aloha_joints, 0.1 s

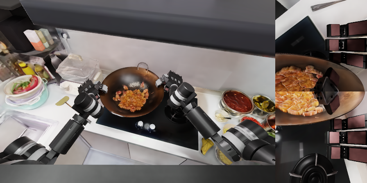R joints 143 -97 -126 -47 -39 49 88, 748 -172 197, 70 68 -23, 36 -61 -70, 9, tips -21 93 161, -33 110 140, -39 118 106, -36 138 82. L joints 48 95 121 61 49 -66 90, 688 254 190, 83 -50 -22, -22 -68 70, 8, tips -18 -100 156, -34 -117 137, -40 -122 102, -39 -141 77. Torso joints 96. Base. Camera 112 -1 937, 62 0 -79, 0 -100 0
[0.842, 1.663, 2.105, 1.071, 0.860, -1.148, 1.569, 0.07, -0.018, -0.100, 0.156, -0.034, -0.117, 0.137, -0.040, -0.122, 0.102, -0.039, -0.141, 0.077, 2.488, -1.685, -2.203, -0.816, -0.674, 0.859, 1.541, 0.08, -0.021, 0.093, 0.161, -0.033, 0.110, 0.140, -0.039, 0.118, 0.106, -0.036, 0.138, 0.082, 0.096, 0.000, 0.000, 0.000]

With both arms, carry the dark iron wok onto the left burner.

[0.842, 1.662, 2.105, 1.071, 0.860, -1.148, 1.569, 0.06, -0.018, -0.100, 0.156, -0.033, -0.116, 0.137, -0.040, -0.122, 0.102, -0.039, -0.141, 0.077, 2.488, -1.685, -2.203, -0.816, -0.674, 0.859, 1.540, 0.07, -0.021, 0.093, 0.161, -0.034, 0.110, 0.140, -0.039, 0.119, 0.106, -0.036, 0.138, 0.082, 0.096, 0.000, 0.006, 0.020]
